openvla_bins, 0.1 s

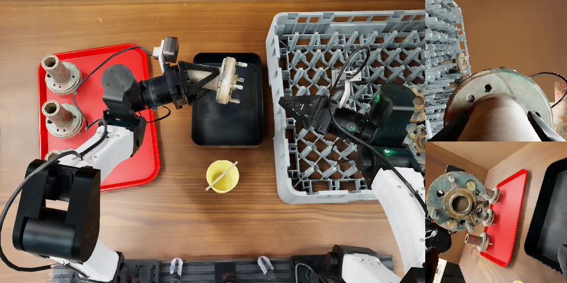R 159 -77 724, -85 -39 36, 41 -4 91, 95. L 0 -129 719, 96 -26 4, -1 -18 -98, 46. Camera 909, 0 -30 -95

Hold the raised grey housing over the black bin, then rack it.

120 127 129 123 116 127 255 128 131 139 119 127 128 0
